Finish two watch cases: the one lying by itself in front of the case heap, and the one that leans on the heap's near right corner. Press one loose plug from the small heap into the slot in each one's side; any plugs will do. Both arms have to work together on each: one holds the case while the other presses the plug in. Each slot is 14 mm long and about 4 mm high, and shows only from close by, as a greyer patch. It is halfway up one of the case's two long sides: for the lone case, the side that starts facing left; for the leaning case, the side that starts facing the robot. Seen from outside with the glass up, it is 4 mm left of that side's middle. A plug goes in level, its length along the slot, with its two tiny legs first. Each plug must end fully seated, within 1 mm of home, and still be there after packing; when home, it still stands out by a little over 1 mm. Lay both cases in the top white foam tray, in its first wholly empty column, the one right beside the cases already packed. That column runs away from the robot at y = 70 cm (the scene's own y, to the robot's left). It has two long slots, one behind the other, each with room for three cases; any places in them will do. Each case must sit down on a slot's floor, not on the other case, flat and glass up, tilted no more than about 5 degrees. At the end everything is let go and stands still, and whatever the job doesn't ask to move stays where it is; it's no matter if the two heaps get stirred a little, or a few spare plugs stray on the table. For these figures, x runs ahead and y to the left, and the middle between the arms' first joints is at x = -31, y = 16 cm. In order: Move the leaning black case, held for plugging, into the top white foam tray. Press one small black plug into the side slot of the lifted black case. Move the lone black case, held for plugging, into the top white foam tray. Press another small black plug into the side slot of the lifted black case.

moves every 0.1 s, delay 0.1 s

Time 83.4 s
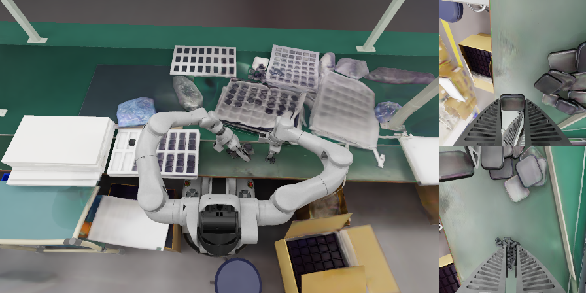C562 R576824405499600499525501597016e617721338 L542813395566570473490544589042e439696375

L492492505487486493500
L492492503486487492500
L492492502486487492500
R500501498 L491493504486486492500
L491491503486487492500
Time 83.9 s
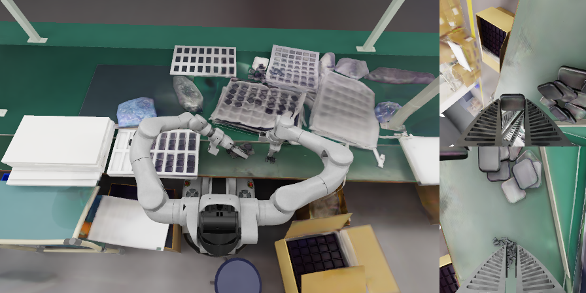C562 R576823406499600500524500597016e616720339 L538809397580554475478565572042e428702374

L491492502486487492500
L492491503485487492500
L491491503485488492500
Re499494502 L491491503486488492500
Re499494502 L491491504486488492500
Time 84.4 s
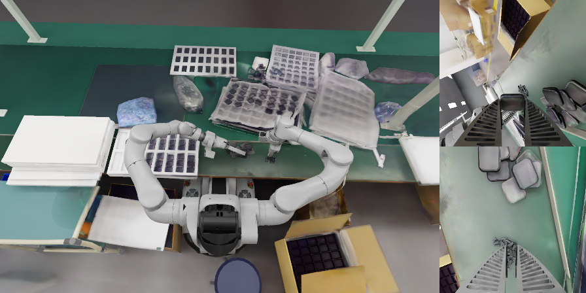C562 R576824405499600500525501597016e616720339 L534805398591538482475584548042e418709372

R500497505 L491491503486488492500
L491491503486488491500
R494505496499499500500 L491491503485488491500
R486508494 L490491504485488491500
R483511491499498500500 L490490503486488491500
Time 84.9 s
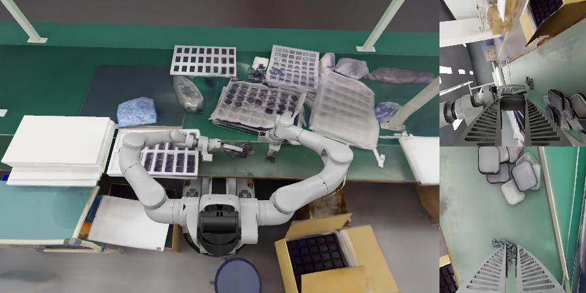C562 R575823406499600501524499597016e616718340 L530800400598521494480596521042e409715368

R486512489 L491491503487489492500
R491510491 L494494503491493495500
R496509493 L494495504492493495500
R499509494 L494494503490493494500
R499509494 L493495503491493494500
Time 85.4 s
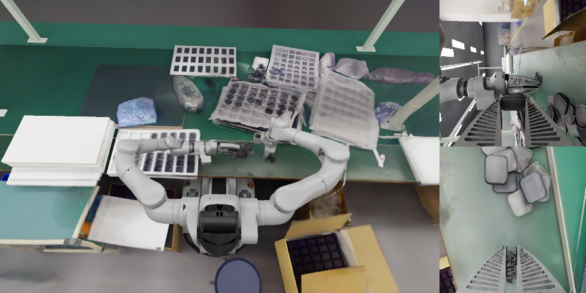C562 R570826405499600501522499598016e614720342 L527796401599511506489599500042e403719364

R500507495 L495497501495496497500e492508493
R501506495 L496498502495496497500e492507493
R501504496 L496498502494496496500
R501504496 L496497501494495496500
R501504496 L496495502494495496500
